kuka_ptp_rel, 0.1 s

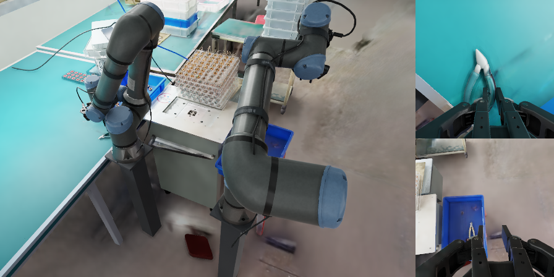R joints -72 -54 -112 -76 82 14, 380 -347 421, 48 0 -88, 1 -100 1, 30. L joints 16 -74 -165 -31 90 -43, 76 504 -20, -1 0 -100, 52 85 0, 14. Camera -547 -486 962, 61 37 -70, 52 -85 0

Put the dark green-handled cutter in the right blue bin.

R: GRIP(30.2)
L: PTP_REL {A1 -0.02, A2 3.56, A3 0.90, A4 -4.56, A5 0.02, A6 -0.02}
L: GRIP(0.0)
